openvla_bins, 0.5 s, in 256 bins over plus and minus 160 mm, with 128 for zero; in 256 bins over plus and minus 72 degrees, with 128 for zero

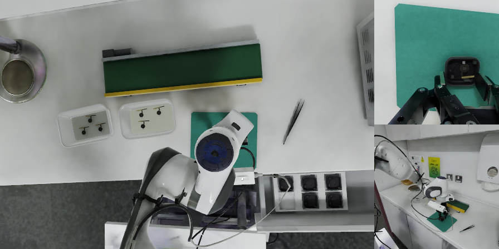R 108 44 880, 17 -2 98, -98 8 18, 47. Camera 917, -17 1 -99

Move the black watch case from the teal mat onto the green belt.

128 129 127 128 128 128 188
